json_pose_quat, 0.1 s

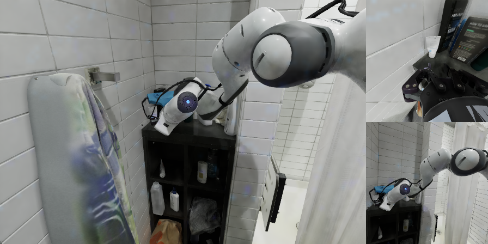R 683 527 317, 76 39 -52, 46 -89 0, 46. Camera -140 386 663, 92 3 -38, 4 -100 0
{"arm": {"position": [0.683, 0.527, 0.317], "rotation": [0.115, -0.847, -0.210, -0.475], "gripper": 0.046}}

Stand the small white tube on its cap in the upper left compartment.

{"arm": {"position": [0.703, 0.542, 0.316], "rotation": [0.129, -0.840, -0.225, -0.477], "gripper": 0.047}}
